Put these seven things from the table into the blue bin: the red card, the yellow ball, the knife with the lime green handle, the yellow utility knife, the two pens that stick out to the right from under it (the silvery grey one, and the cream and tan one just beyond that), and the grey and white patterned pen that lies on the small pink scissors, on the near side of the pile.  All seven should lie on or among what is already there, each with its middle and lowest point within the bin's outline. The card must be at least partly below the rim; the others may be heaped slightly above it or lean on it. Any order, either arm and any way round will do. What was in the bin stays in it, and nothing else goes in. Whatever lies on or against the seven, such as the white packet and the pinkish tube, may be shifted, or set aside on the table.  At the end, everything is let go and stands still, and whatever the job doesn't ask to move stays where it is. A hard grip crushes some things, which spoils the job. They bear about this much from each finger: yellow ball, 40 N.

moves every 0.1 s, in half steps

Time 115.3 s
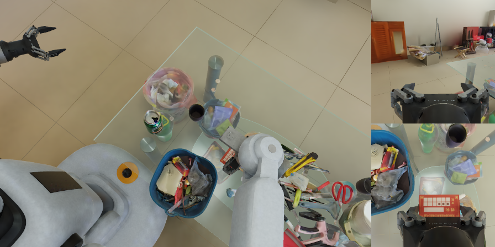C573 R530724289496599515558490581088e517627190 L378713397584527547549500413102e305731280

R336500460496460510500e452402494
R342504436494470513500e442404488
R354504420495480516500e435410479
R371504416497488517500e432422472
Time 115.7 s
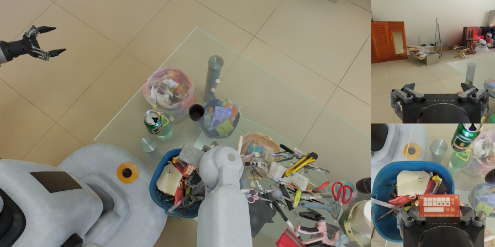C573 R498724278483598512542496591088e506610188 L378713397584527547549500413102e305731280

R395500423498496515500e436436470
R421498442499500513500e447454475
R454498464500502507500e466472483
R484500483e485488491
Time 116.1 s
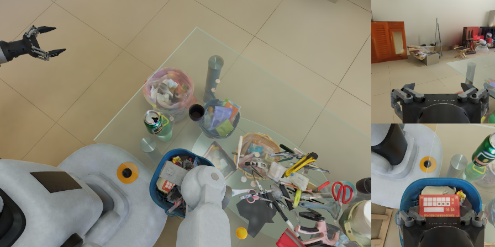C573 R484724268475596512541500591088e497601184 L378713397584527547549500413102e305731280

R496500495
hold
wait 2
R494528499
R490558496
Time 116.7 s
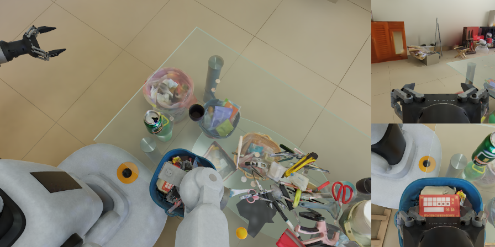C573 R484727268476596513542498591088e498601185 L378713397584527547549500413102e305731280

R485562491
R485550491
R491538495
R495530497
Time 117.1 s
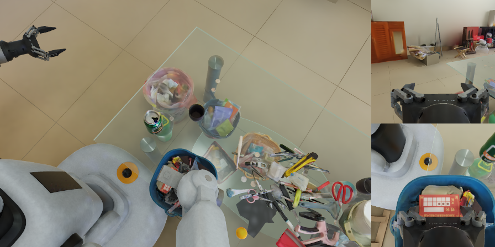C573 R482736267475596512542500591088e502604190 L378713397584527547549500413102e305731280

R498516499499500502514
R498506499499500502513
R502502501500500500510
hold
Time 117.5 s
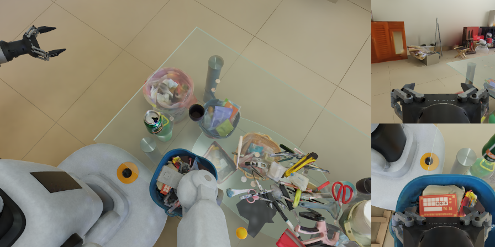C573 R481738267475596511542500591100e503605190 L378713397584527547549500413102e305731280

hold
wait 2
R503482499
R504466498
R516454493501500498460
